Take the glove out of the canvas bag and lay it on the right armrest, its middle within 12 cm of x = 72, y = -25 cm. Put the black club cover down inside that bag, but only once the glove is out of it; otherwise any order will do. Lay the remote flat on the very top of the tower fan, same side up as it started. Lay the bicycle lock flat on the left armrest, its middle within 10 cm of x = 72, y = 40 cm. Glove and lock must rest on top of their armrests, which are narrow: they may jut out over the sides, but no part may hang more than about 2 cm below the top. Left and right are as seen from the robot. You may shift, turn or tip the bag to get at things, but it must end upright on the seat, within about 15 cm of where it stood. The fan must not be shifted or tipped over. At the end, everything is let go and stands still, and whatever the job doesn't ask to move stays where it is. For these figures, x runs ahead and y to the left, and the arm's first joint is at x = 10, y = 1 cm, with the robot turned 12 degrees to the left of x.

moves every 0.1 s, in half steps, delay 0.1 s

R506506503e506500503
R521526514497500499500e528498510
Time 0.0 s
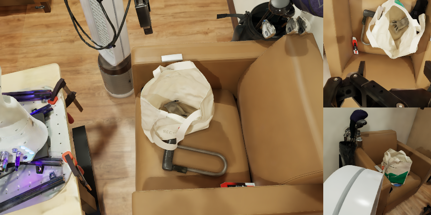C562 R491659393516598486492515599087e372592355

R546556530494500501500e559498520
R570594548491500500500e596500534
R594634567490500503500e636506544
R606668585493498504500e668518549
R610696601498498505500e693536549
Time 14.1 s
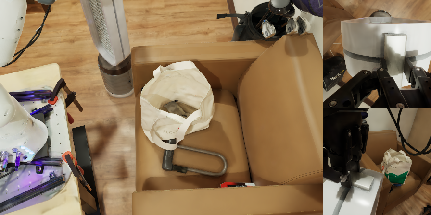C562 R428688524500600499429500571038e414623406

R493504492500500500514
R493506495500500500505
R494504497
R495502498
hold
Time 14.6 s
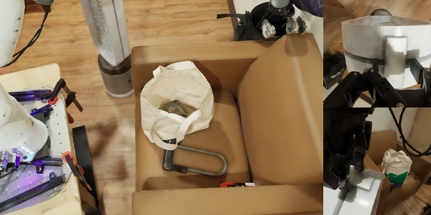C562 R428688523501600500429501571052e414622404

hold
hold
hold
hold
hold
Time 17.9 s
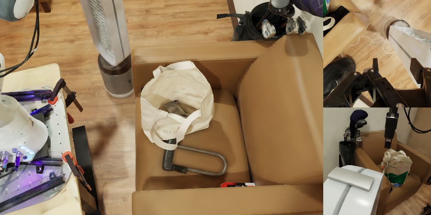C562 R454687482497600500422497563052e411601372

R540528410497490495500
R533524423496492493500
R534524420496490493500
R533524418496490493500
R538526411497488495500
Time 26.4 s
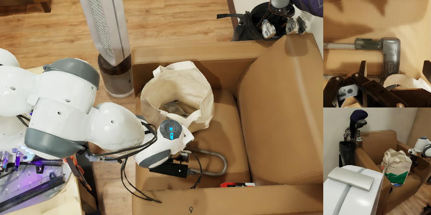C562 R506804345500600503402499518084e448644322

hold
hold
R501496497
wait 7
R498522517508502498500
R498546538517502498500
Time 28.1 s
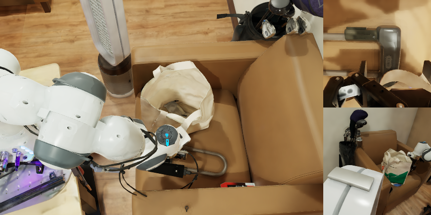C562 R504813352502599514402499519084e450654319

R514560533518498495500
R515554528511498496500
R516546521507498496500
R517540518505498497500
R514536517
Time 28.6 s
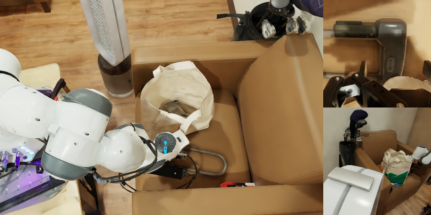C562 R505823356504598521402499520084e451665316

R513534516
R510528515
R509528513
R509526513
R509528513
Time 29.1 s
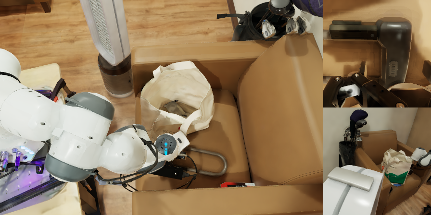C562 R505826358504598521402499521084e451669317

R508526511
R508522510
R508516507
R507512505
R507510505
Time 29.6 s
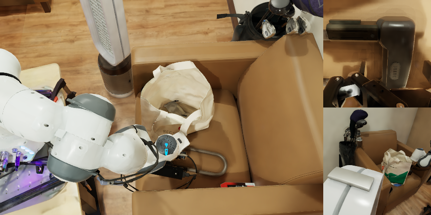C562 R506828358504598522402499521084e452672317

R506510506
R503508505
R502504504
hold
hold
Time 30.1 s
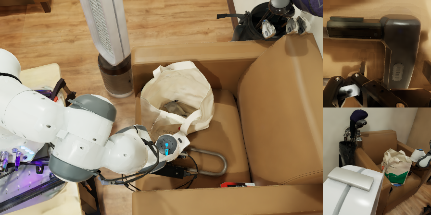C562 R506830359504597522402500519084e452673318

R499498498500502500460
R499498498500502500460
R497498499500500500460
R497498499500500500460
R497498499500500500460
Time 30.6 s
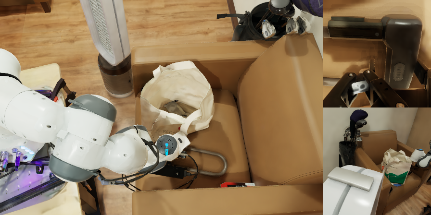C562 R506830359505597522402500519057e452673318

R503498496500502500460
R503498496500502500460
R503498496500502500460
R503498496
R503498496
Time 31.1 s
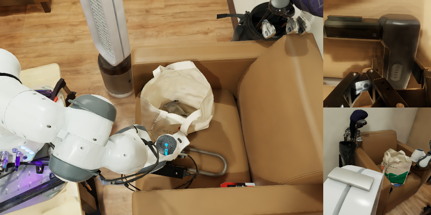C562 R506830360504597522402500519054e452673318

R503498496
R503498496
R503498496
R503498496
R503498496
R503498496
R503498496
R503498496
R503498496
R503498496
R503498496
R503498496
R503498496
R503498496
R503498496
R503498496
R498484483493492499490
R493470470489486501490
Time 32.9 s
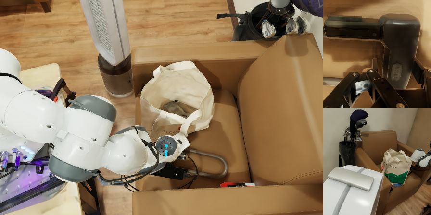C562 R506830358505598522402500520054e452672318

R489462451480478502490
R484456438474472503490
R481452435472466504490
R475448438471464505490
R473430451475468505490
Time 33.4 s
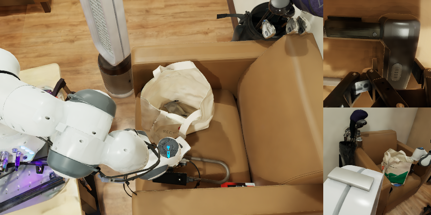C562 R506828344502600509400502508054e452667319

R473412463480474504490
R473374480487482505490
R473342492491486505490
R470316500493490504490
R469350506497492504490
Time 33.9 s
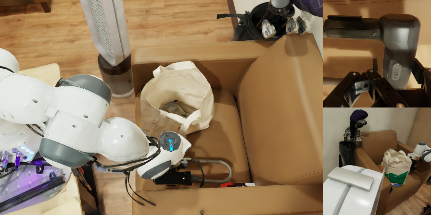C562 R507815339502600501400502499054e451655321

R463346507498492505490
R459344509498494505490
R461330512501496506490
R465362510500496504490
R467354507497494504490
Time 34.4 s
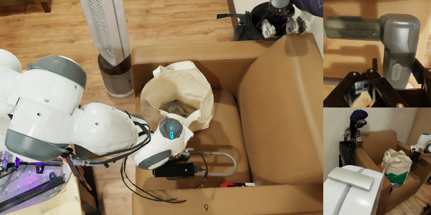C562 R507788339501600501400501498054e440633318

R467348507497494504490
R468330508497494504490
R470316507496494502490
R470356500494494501490
R467358507492494502490
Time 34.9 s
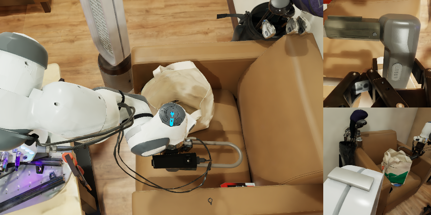C562 R507766340501600503400501498054e428618319

R467358516493494504490
R471348543495494503490
R478340560492494502490
R479366571491494500490
R478396576490494499490
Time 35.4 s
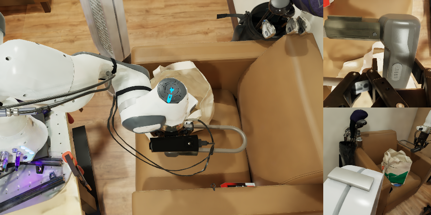C562 R506739349501600505400501498054e414604328

R478422576492494498490
R480446550493496499490
R486460549495496498490
R493466554
R497468570496498497490
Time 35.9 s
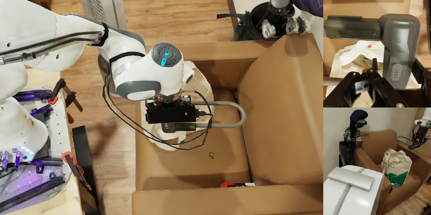C562 R504731363502600505400502496054e408598339

R500472562
R503474572496500497490
R505478579
R508478589498502496490
R511478574
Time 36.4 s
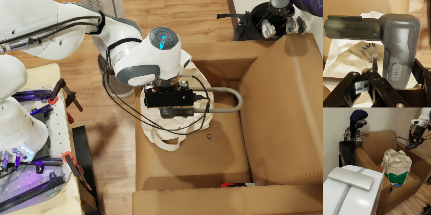C562 R502730377502600506400502495054e408598342

R517478577
R524480581499500494490
R528480592501498493490
R526482577501498493490
R527484579501500493490
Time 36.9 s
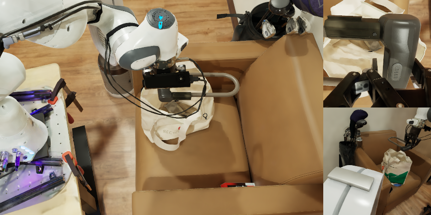C562 R501729392502600507400503495054e411599345

R529484582501500493490
R530484593501500493490
R530484579501500493490
R529484582502500492490
R528484585501500493490
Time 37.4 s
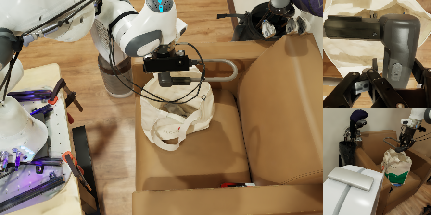C562 R502729405503600508400504495054e416601346

R530484593502500492490
R528482580501498493490
R528482585501498493490
R527482588501500493490
R530484596500500491490
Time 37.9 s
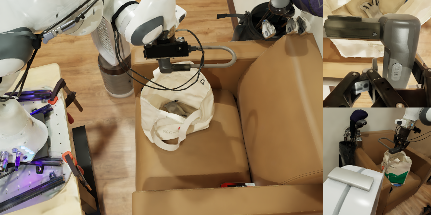C562 R502730420504599511400505494054e421604348

R528482580501500493490
R526486584501500493490
R527486586501500493490
R529490594498500492490
R525488580498500492490
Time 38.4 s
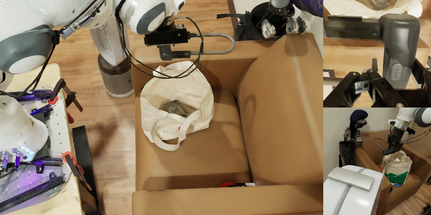C562 R503730436506599513400507495054e428608353

R525498582499498494490
R525510580499498494490
R528520585500500491490
R527516570499500494490
R525530566499500494490
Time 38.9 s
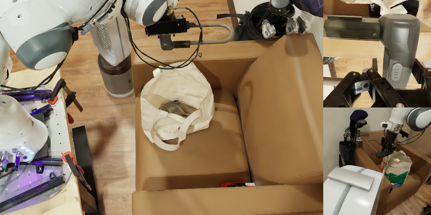C562 R503735450507599514401508494054e434615359

R526542561501500493490
R526556561500500491490
R526544552501500493490
R523552547501500493490
R526558538501500493490
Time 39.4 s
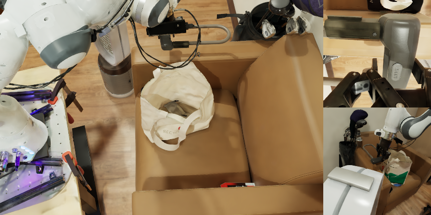C562 R503747457506599513400507494054e441623365

R527568533501500490490
R524552528502500492490
R521558525502500492490
R521556522502500492490
R521556522501500490490
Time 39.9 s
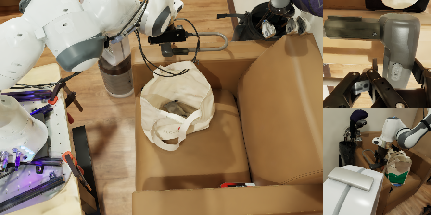C562 R504761459507599513400507494054e446632369

R520546523502500492490
R518538524502500492490
R517528523502498492490
R519518522501498490490
R518512520500498491490
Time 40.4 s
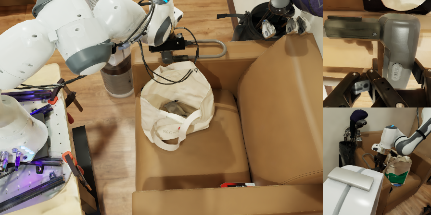C562 R504772459507599514400508494054e449638371

R518506520501500493490
R516502521501500493490
R516502521502498492490
R515504519502498492490
R514508517501498493490
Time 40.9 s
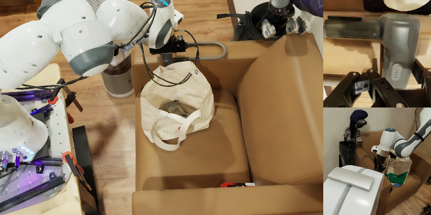C562 R505775459507599514400508495054e450641372

R511506517501498493490
R510502518501500493490
R509502516501500493490
R509502516501500493490
R509502516501498493490
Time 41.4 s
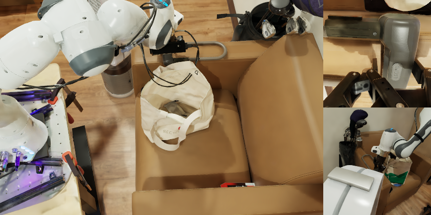C562 R505775459508599514401508495054e450641372

R509502516501498493490
R509502516
R509502516
R508502514
R508502514
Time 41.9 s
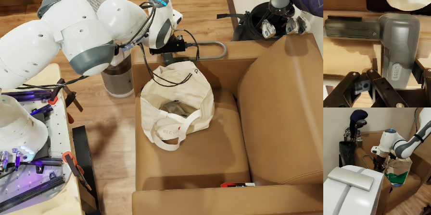C562 R505776460510599513401511494054e450641373

R507502512
R506502511
R505502509
R503502505
hold
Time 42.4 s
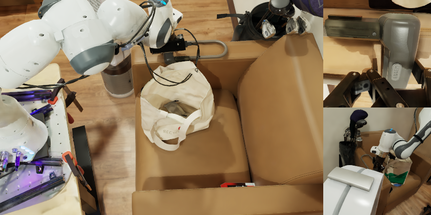C562 R506775461511598514401512494054e450642374

hold
hold
R496502497
R495502496
R495502496
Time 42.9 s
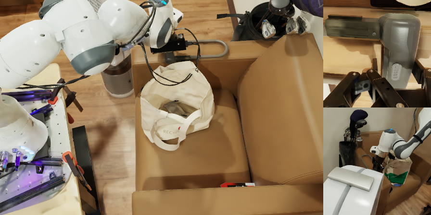C562 R507775462511598514401512494054e450642374

R495502496
R495502496
R495502496
R495502496499500503523
R495502496499500503523
R495502496499500503523
R494504494499500503516
R491506491499500503507
